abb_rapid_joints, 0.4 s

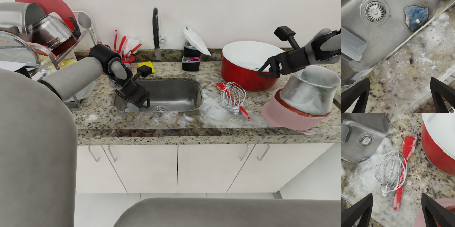R joints -24 53 0 -115 50 70 -25, 588 -258 207, 54 41 -73, 50 -86 -11, 60. L joints -40 49 -36 -104 46 67 -16, 556 196 90, 31 -25 -92, -61 -79 1, 74. Torso joints 688. Base. Camera 65 59 532, 70 3 -72, 2 -100 -2
T_ROB_R: MoveAbsJ [-24.1,53.4,0.4,-114.7,50.1,69.8,-24.8], vmax, fine, tool0;
T_ROB_R: g_MoveTo 60.0;
T_ROB_L: MoveAbsJ [-39.7,48.6,-35.5,-103.5,46.0,67.4,-16.3], vmax, fine, tool0;
T_ROB_L: g_MoveTo 73.8;
Set_torso [688.1];
Set_base [0.0,0.0,0.0];

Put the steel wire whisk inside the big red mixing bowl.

T_ROB_R: MoveAbsJ [-20.4,42.1,2.3,-115.4,54.2,81.3,-8.4], vmax, fine, tool0;
T_ROB_R: g_MoveTo 63.6;
T_ROB_L: g_MoveTo 74.4;
Set_base [-0.1,-0.1,0.0];
